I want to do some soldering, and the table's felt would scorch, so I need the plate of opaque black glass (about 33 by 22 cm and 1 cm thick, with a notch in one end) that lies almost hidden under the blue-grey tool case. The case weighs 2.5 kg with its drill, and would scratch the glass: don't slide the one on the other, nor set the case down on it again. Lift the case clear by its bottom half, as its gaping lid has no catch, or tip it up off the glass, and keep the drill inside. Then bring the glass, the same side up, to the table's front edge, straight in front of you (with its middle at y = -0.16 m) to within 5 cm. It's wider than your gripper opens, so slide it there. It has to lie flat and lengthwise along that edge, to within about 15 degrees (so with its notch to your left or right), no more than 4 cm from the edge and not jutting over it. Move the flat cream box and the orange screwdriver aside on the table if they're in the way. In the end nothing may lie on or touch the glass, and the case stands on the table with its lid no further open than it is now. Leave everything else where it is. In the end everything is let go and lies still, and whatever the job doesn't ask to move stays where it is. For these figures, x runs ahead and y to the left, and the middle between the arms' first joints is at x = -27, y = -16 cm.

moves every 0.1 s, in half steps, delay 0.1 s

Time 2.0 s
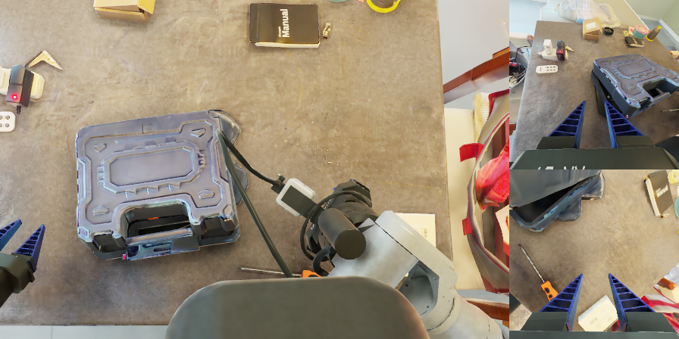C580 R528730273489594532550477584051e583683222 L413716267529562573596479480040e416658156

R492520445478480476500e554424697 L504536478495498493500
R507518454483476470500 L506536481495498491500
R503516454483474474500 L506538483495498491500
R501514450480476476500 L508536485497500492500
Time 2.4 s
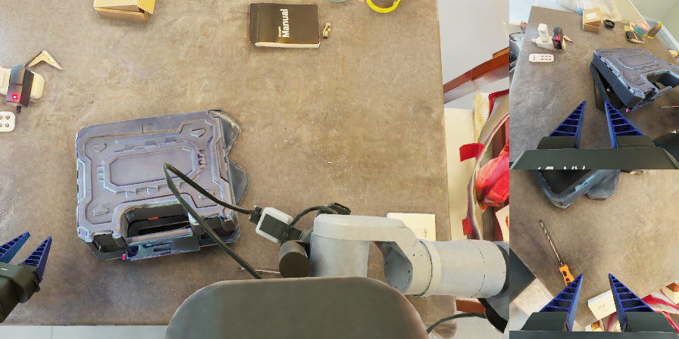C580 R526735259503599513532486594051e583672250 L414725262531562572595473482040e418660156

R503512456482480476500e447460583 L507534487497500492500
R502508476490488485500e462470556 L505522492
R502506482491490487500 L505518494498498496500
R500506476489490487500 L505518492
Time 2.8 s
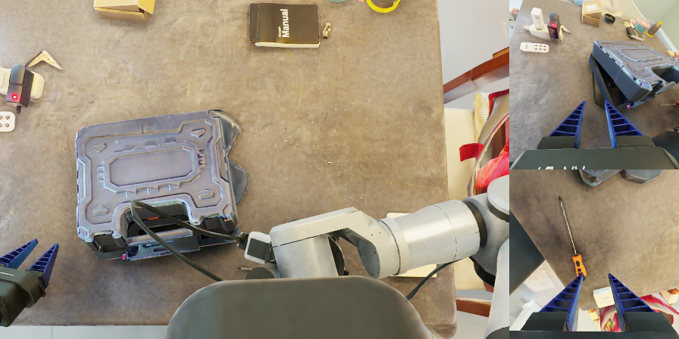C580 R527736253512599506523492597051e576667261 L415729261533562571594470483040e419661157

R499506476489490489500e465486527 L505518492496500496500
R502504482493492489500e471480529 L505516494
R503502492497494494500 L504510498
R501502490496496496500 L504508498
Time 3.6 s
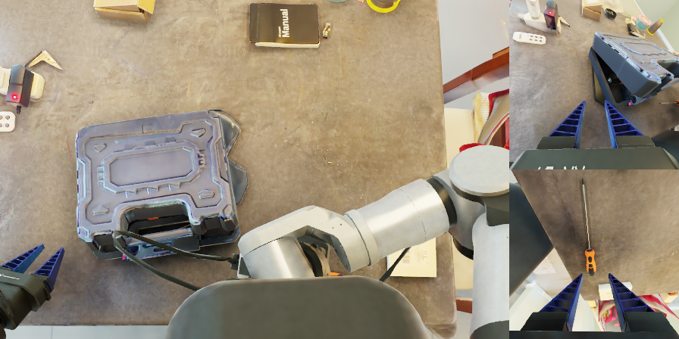C580 R526737247522598499514498599051e566661269 L415733259534563570593467484040e420662157

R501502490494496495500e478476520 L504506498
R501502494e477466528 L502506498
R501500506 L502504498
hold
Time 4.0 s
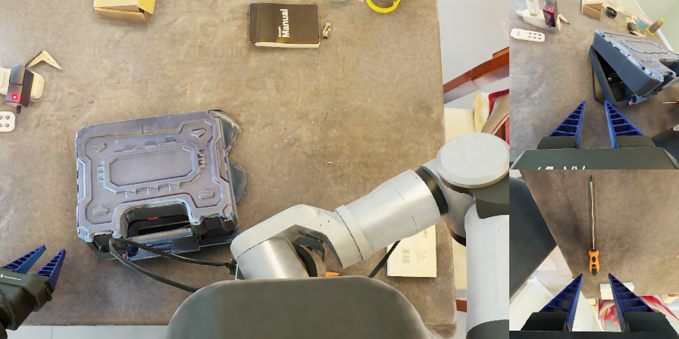C580 R526738245524597497512500599051e563658271 L416734258534563570593467484040e420662158

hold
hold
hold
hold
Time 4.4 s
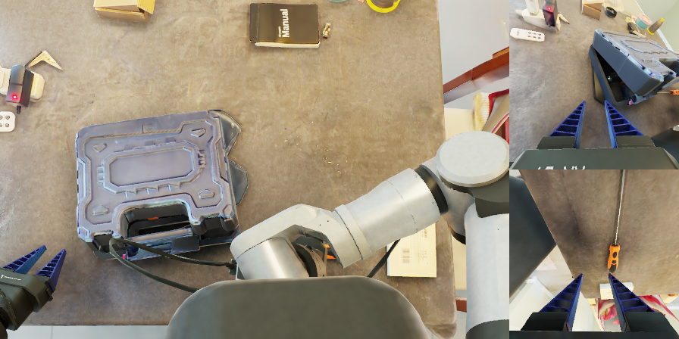C580 R526738245524597497512500599051e563658271 L416734258535563570593466484040e420663158

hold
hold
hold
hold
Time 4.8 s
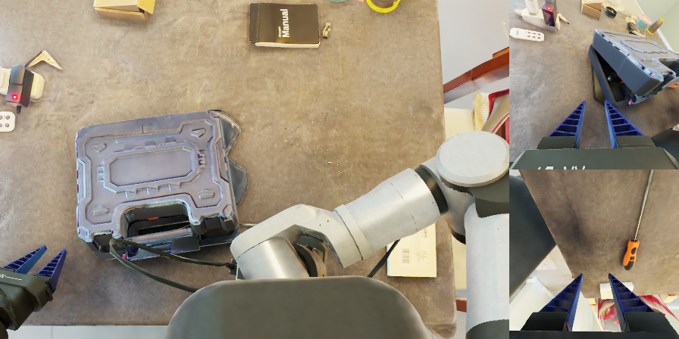C580 R527738245524597497512500599051e564658272 L416734258535563570593466484040e420663158

hold
R501502514501498506500 L514504501
R501504528501496514500 L530506505
R503504545502494522500e561454512 L548508507
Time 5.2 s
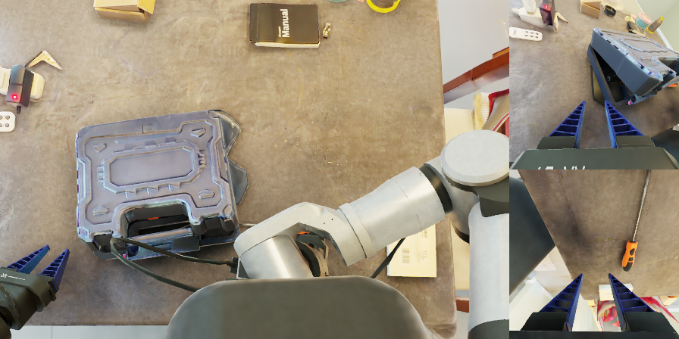C580 R527738248520598497511501599051e568655272 L419735259535563569593466484040e422663157

R502504555503494528500e576450504 L555510508
R508504559505494529500 L557502508
R504506555503494528500 L553492510498498498500
R503516549501494524500 L531468511e489484493
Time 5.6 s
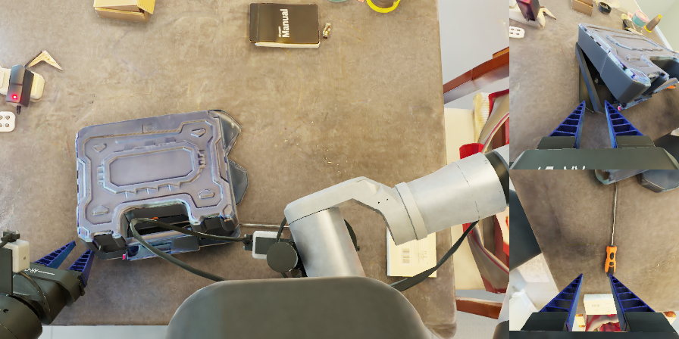C580 R527740260499600499505501600051e582648271 L430736261535564569593466485040e425664157

R503526545502496522500 L509446513498502500500e471476493
R503538528501500514500 L497442512496504504500
R505546515 L496438518496502504500
R502538500500500502491 L496436524496502504500
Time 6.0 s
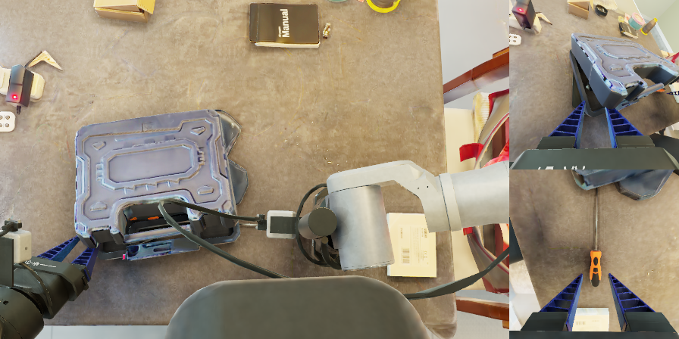C580 R528747266488599500504500600049e590647267 L431724263535567565593465486040e419661158

R502526498500498500491 L495432532496504504500
R500512498500498500460 L494434538494506503500
R498504500500500500460 L492436541494506503500
R500502498500500500472 L491440545494504503500
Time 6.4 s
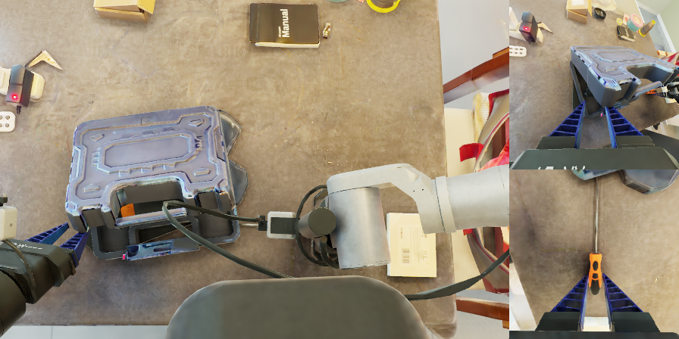C580 R528750266488599500503500600022e590648266 L430712270536572559593465486040e407661165

R500502498500500500479 L491444547494504503500
R512500499500500500479 L491448549494506503500
R524500499500500500479 L491450551494504503500
R539496496500504500490 L491460543494502501500
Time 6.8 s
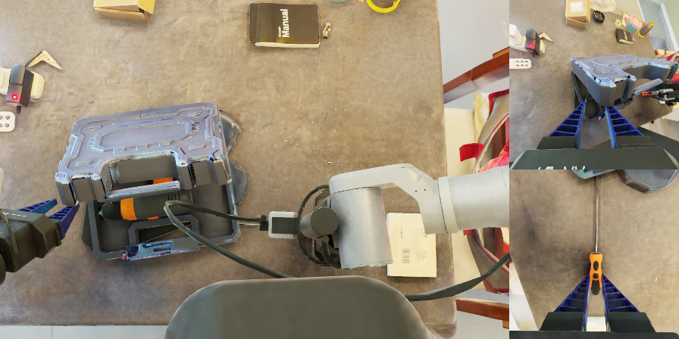C580 R530750266488599500504500600022e592648265 L429703277537576554593465485040e396661177

R543494490500510500490 L492468535496502502500
R532488485500522500490e535498471 L494482521
R514482479500532500490 L497492510
R504480478500536502490
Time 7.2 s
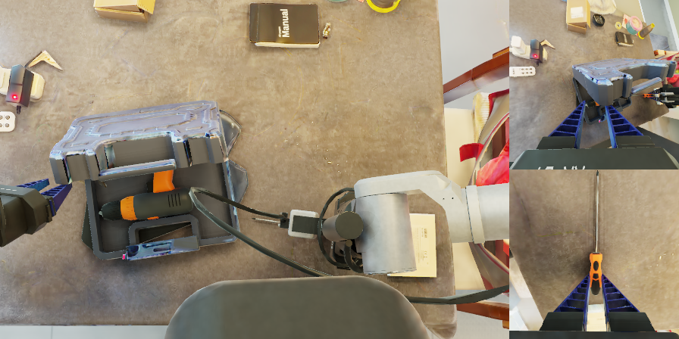C580 R537748264488599502519500598022e598646261 L429699282537577552593466485040e390659186

R506482481500536500490
R508488481500538500490
R506492481500538502490
R508496481500536500490
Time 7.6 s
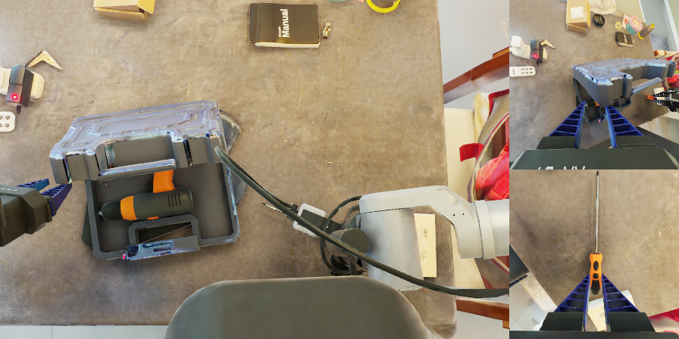C580 R538745260489599505546500589022e601648257 L429699282537577552593466485040e390659186

R508498481500536500490
R508498481500536500490
R510498481500536500490
R508498481500536502490e513520467
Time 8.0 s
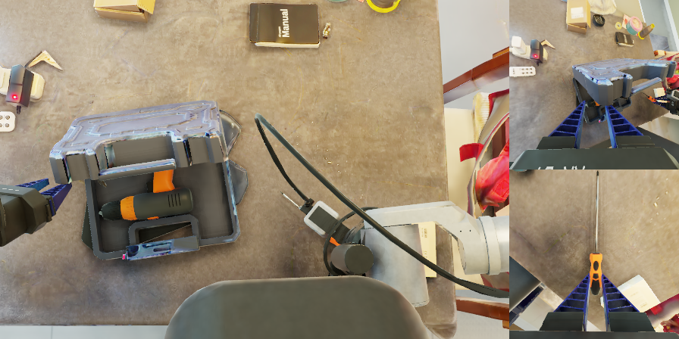C580 R541745255491599508571500571022e604651252 L428699282537577552593466485040e390659186

R508498481500538500490e514522465
R508498481500538500490
R506498481500536502490
R508500481500538500490
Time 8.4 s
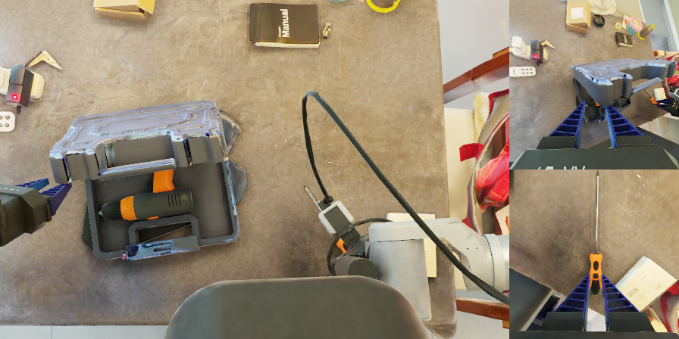C580 R542745252493599510586501551022e605654247 L428699282537577552593466485040e390659186

R510500481500538500490
R506498481500536500490
R510498481500536500490
R506498481502536502490
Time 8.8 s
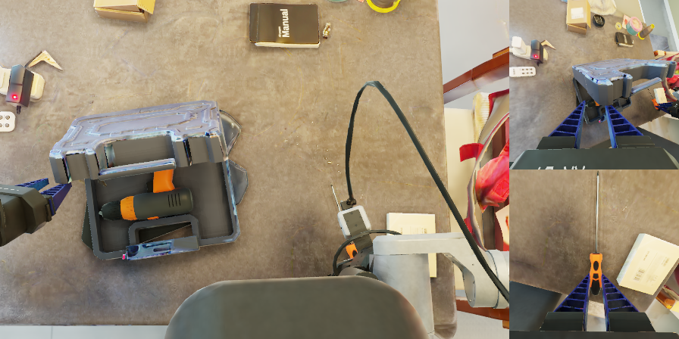C580 R544745248497599511597500525022e607657242 L428699282537577552593466485040e390659186

R510498481500538500490
R508506483500530500490
R503510492502520500490e501516474
R503512492500514500490
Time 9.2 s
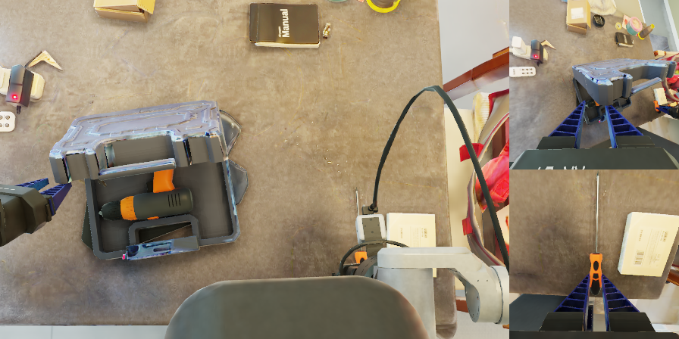C580 R546746245499599512600500504022e608659237 L428699282537577552593466485040e390659186

R502508496500510500490
R502508500
R500508502
R500510502
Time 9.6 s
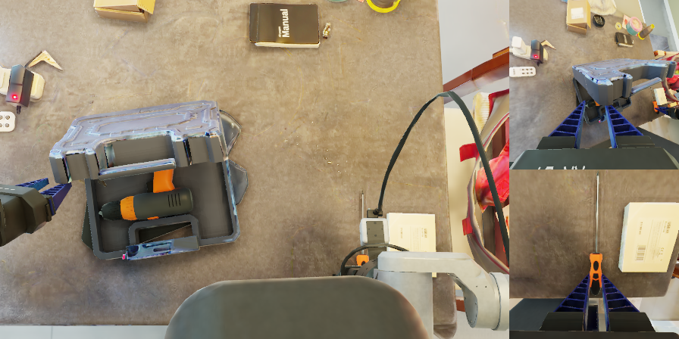C580 R546748244500599512600500499022e608660235 L428699282537577552593466485040e390659186

R498510500
R500508498
R500504500500500500516
R500502500500500500516
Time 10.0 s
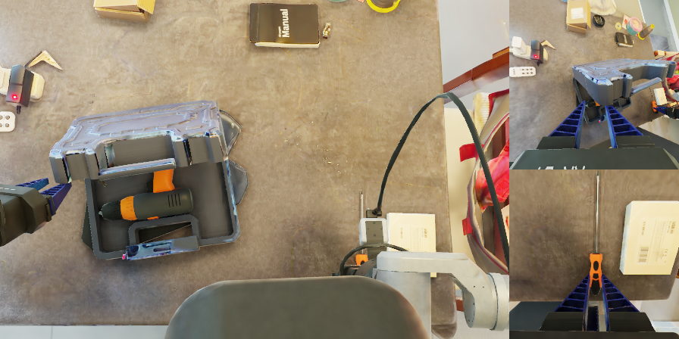C580 R546750244500599512600500499024e608661234 L428699282537577552593466485040e390659186

R500500500500500500513
hold
hold
hold
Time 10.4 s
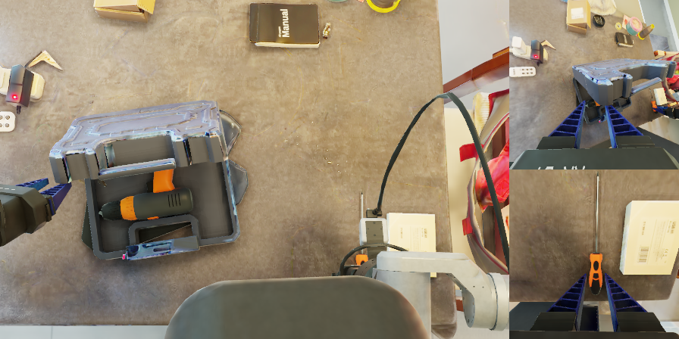C580 R546750244500599512600500499037e608660235 L428699282537577552593466485040e391659185

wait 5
R498474504 L498508498498498500500
R497446508 L495516493496496500500
R479446530504498504500 L493528487492494499500
R463458544503496508500 L492534485490490499500
R454476552505496511500 L492536483490490499500
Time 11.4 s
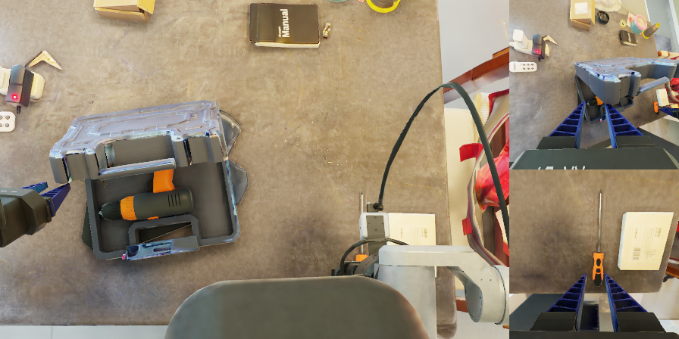C580 R543740248497599512600503500037e607659238 L426704280534579551593465491040e391660184

R452490557507496511500 L494536483490490499500
R450496553503498510500 L494536483490490501500
R450496555503498510500 L494536483490492501500
R450496557505496511500e476516518 L494536483490492499500
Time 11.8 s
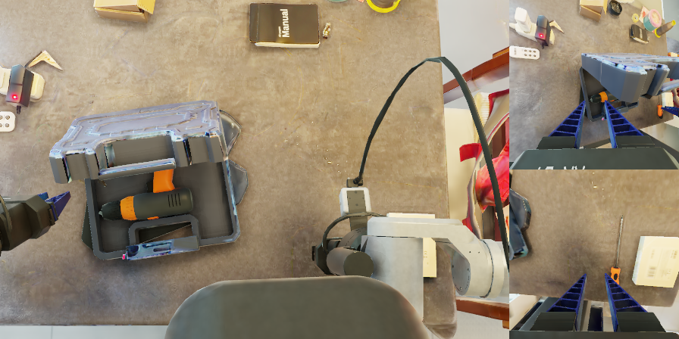C580 R531739260488598515599511504037e602661244 L424711277530583547594465501040e393661183

R452496555505496511500e476516516 L492538483490490499500
R450496553505498511500 L495538485490490499500
R450496555505498511500 L497538488492492499500
R450494555503498510500 L499538494494494499500
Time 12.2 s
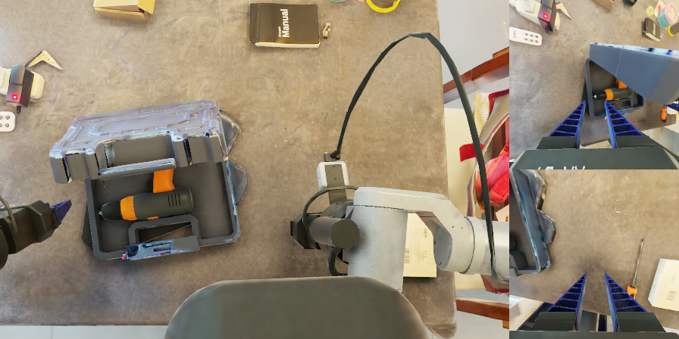C580 R521738270480597517598519507037e597663249 L422719275527586544593466510040e395663182

R452494555503498510500 L500538498494494499500
R450496555505496511500 L504538502494496499500
R452496553505496511500 L508538505496496500500
R452496553503498510500 L509536509
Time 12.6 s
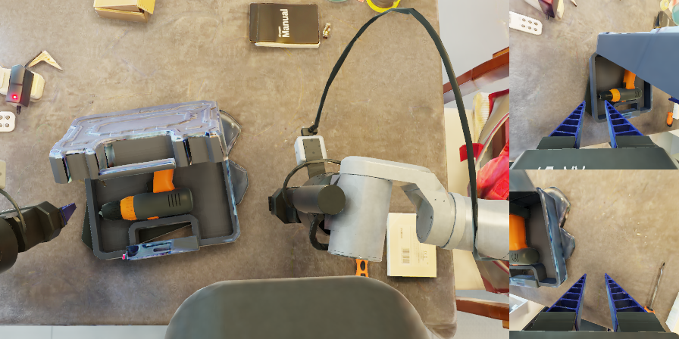C580 R511737280472594519596526511037e592664253 L422727275525587542593467514040e397666184

R452496555503498510500 L511534511
R448496553505498511500 L510534515
R453496547505498511500 L513532513
R469498529501498506500 L509520509
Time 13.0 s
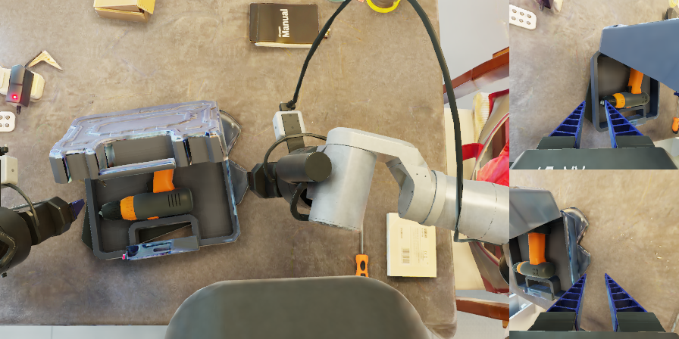C580 R502737289465592520594533513037e586665256 L424733278525587542593466515040e398668185

R472500517e474514503 L509516507
R465502510502500502500e470518503 L507516509
R467504507 L509516509
R477506506 L507514507
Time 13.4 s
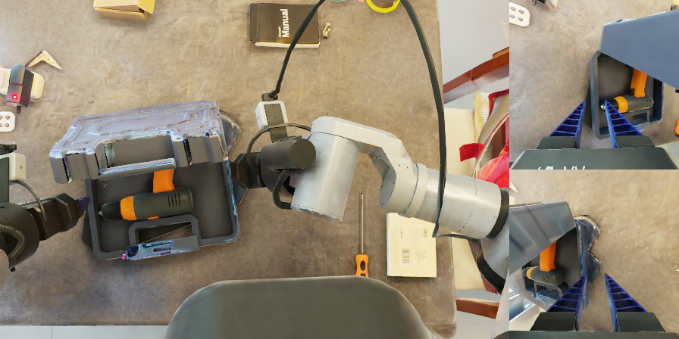C580 R495737291464591521593534514037e581667258 L425736280525587542593466515040e399670187

R483502504 L506508505
R488502503 L504506502
R488504501 L506506505
R488504499 L506508503
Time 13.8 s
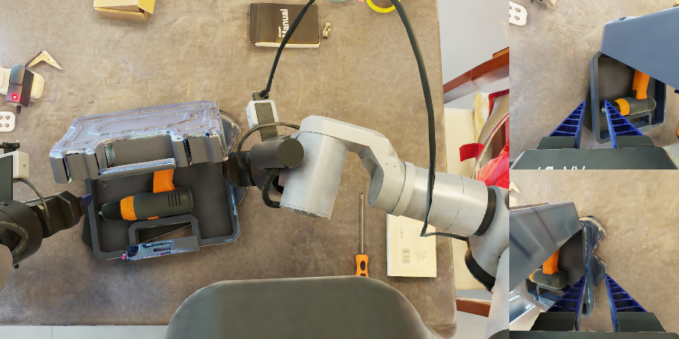C580 R492737291463591521593534514037e578668259 L425737280525587542593466515040e400671188

R490502499 L506506503
R492502499 L504506502
R492502499 L506504505
R492504499 L506504503
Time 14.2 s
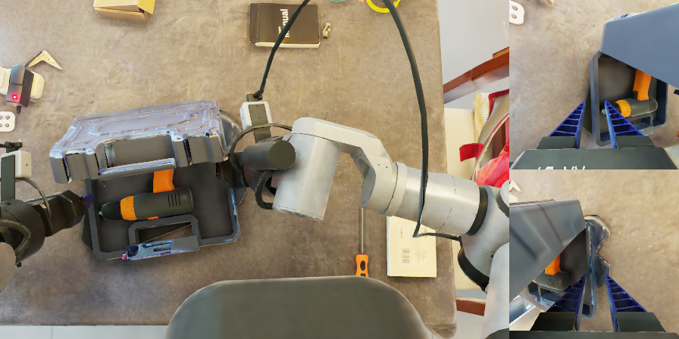C580 R490738291463591521593534514037e576669259 L425738281525587542593466515040e400672188

R492502499 L506504503
L504502500
hold
hold
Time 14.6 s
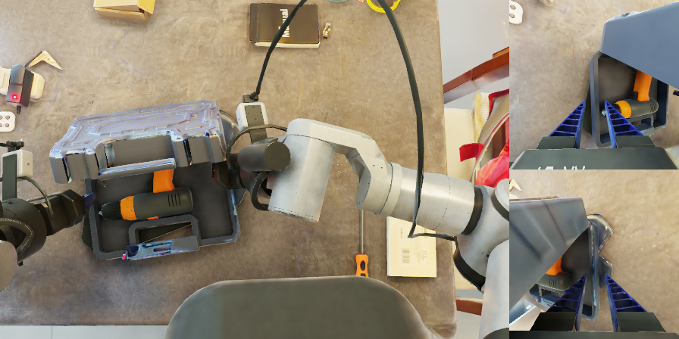C580 R489738291464591521593534514037e575669259 L426739281525587542593466514040e401673189

hold
R493516505 L508514505
R487530509 L513526511
R487530505500498502493 L511526511498500498489
R492522503500500502493 L507518509498500498489
R494520503498500500495 L505516509500500500494
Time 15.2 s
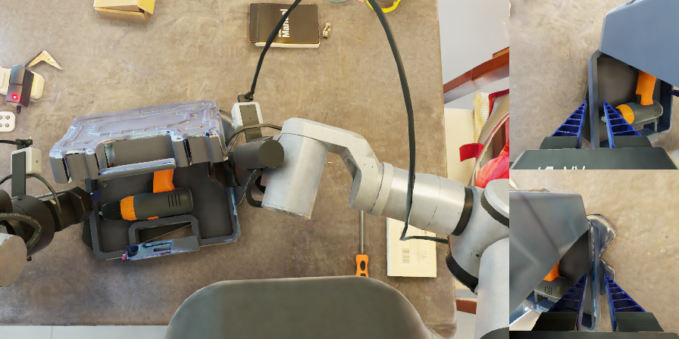C580 R487744293463591521593535514030e572671259 L427744283526587542593466514030e402675191

R492520503 L505516509
R496512502500500500471 L504510504500500500471
R498502500500500500471 L502504500500500500471
R502502500500500500483 L504500500500500498483
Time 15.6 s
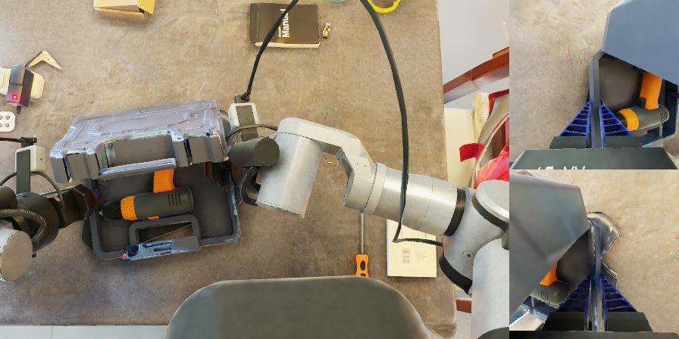C580 R485745293463591520593535514019e571671259 L428745284525587542593466514019e403675192

R502502500500500500483 L504500500500500498483
R502502500500500500483 L504500500500500498483
R502494500 L504492500
R502488500 L504486500
R502478500 L504476500
R498468504 L499468506
R495462510 L497462510
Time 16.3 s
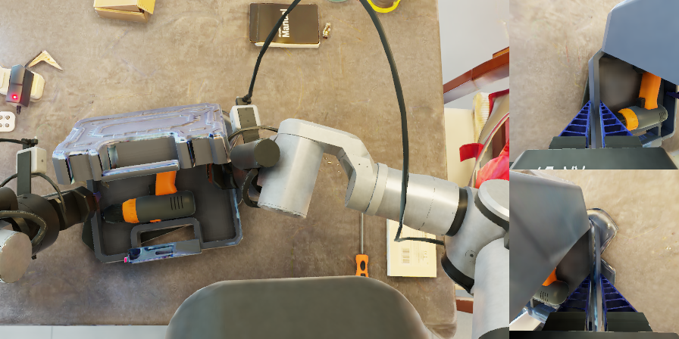C580 R487743291464591519593534514018e572670259 L429743282526588541593466515019e402675192

R495462510 L495462510
R495474510 L497474508
R495484510 L497486508
R495490508 L497492506
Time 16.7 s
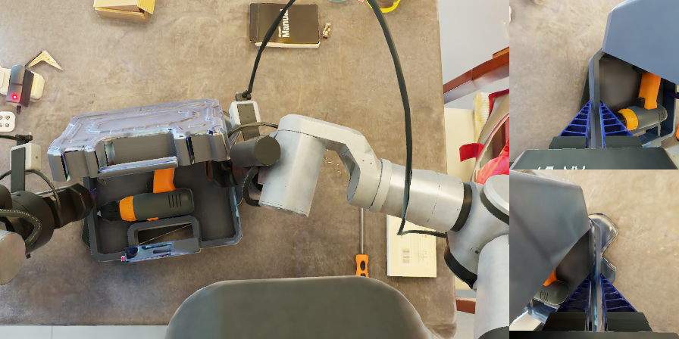C580 R486740292464591519593534514018e572669260 L428739283526587541593466515019e401674192

R495490508 L497492506
R495490508 L497492506
R495490508 L497492506
R497492508 L497494506
R497494506 L500498504
R498496504
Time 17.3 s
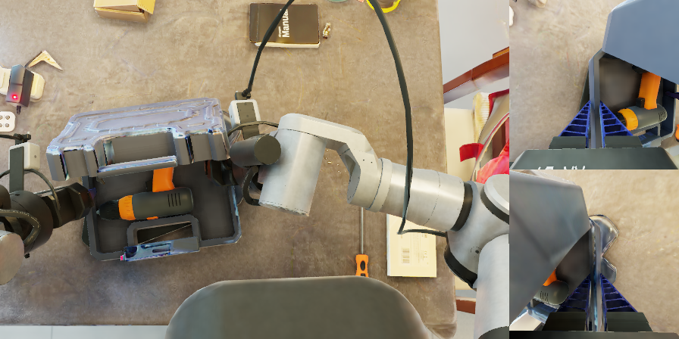C580 R486739292463591520593534514018e573669260 L428738283526587542593465515019e401674192

R498498502
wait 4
R514498505 L514500505
R529498511500502500490 L529500513
R549502515500504498490 L548500521500504500490
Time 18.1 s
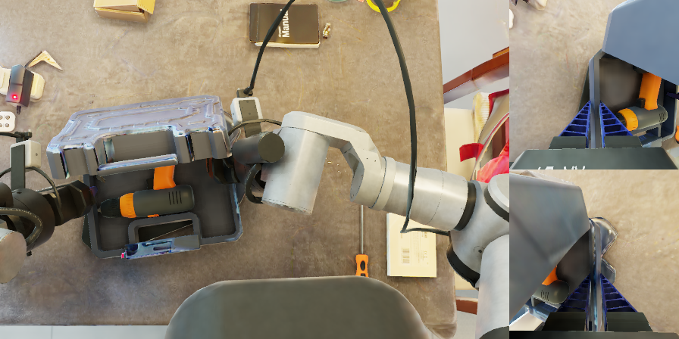C580 R489738294463591521593535514019e575668260 L431738285526587542593466515019e402675194

R559504516498504500490 L558500524500506500490
R562502519498504500490 L563498529500506500490
R562502519500506498490 L561498528
R562502519 L561498528500506500490
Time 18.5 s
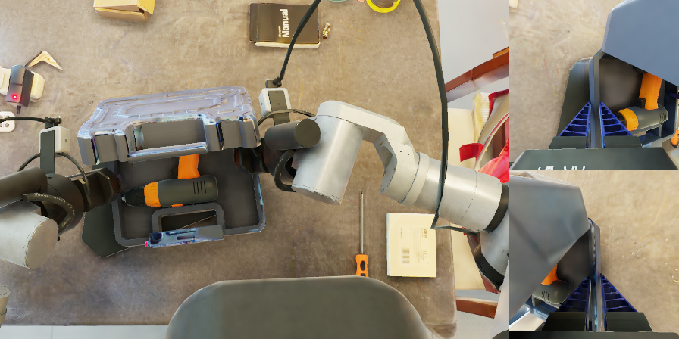C580 R500738298464591522593535511019e584665258 L442738291526587542593466512018e406680202

R563504517498504500490 L564500527498506500490
R562504519 L564500527
R562504519500504500490 L563500529500504498490
R562504519500506498490e531494477 L562500527500506498490
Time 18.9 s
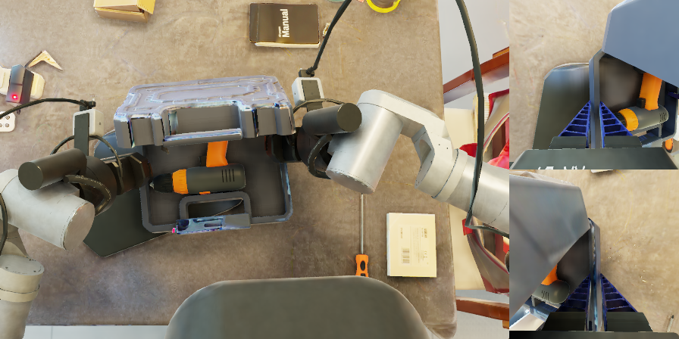C580 R514738303464590523593535509019e592662255 L456738298528587540594466509018e413684211

R562504519498506498490e528494479 L562500527
R564504519 L564502527500506500490
R566506519498506500490 L565502529500506500490
R564506519498506500490 L563500529
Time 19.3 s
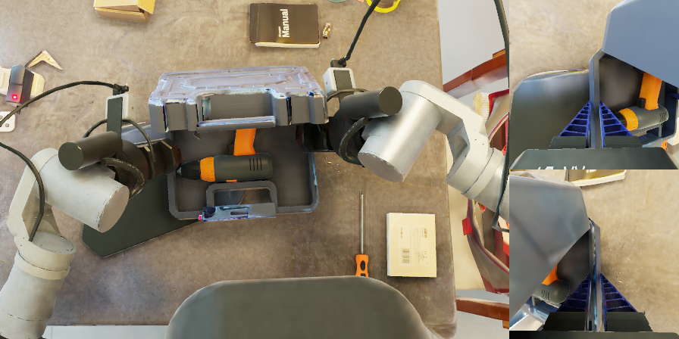C580 R526738307465591524594534506019e598659252 L468738303529587540594466506018e420686220

R562506519498506500490 L564502527498504500490
R564506519 L564502527500506500490
R564508519500506500490 L564502527
R564508519500506500490 L564504527500506500490e523492549
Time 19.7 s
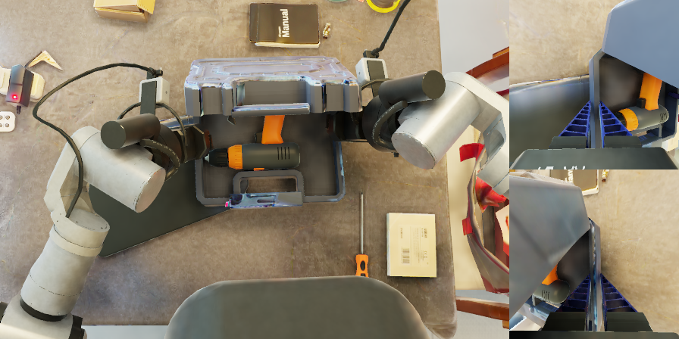C580 R539739311466590525594535504019e603656249 L480739309530587539594466504018e427686229

R564508519498506498490 L563504529e519488552
R562508519498506500490 L563502529500506500490
R564508519 L563502529
R566510519498506500490 L565504529500506498490
